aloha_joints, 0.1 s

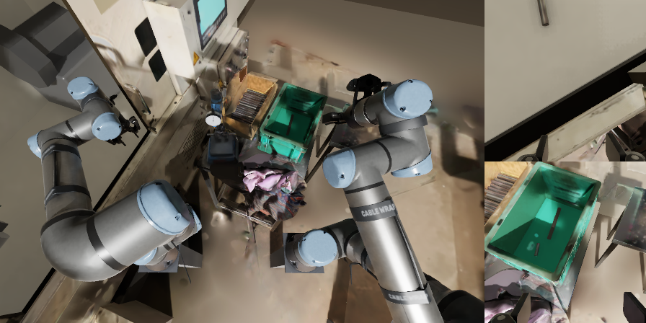R joints -72 -53 -111 -77 81 16, 374 -370 432, 49 -1 -87, -3 -100 0, 87. L joints -54 -79 -114 -74 88 -5, 421 435 245, 7 2 -100, 65 -76 3, 58. Camera -83 -41 1017, 46 0 -89, 1 -100 0
[-0.945, -1.372, -1.988, -1.285, 1.544, -0.095, 0.66, -1.264, -0.930, -1.945, -1.352, 1.421, 0.287, 1.00]

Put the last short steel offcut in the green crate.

[-0.864, -1.638, -1.733, -1.328, 1.553, -0.146, 0.66, -1.264, -0.930, -1.945, -1.352, 1.421, 0.287, 1.00]
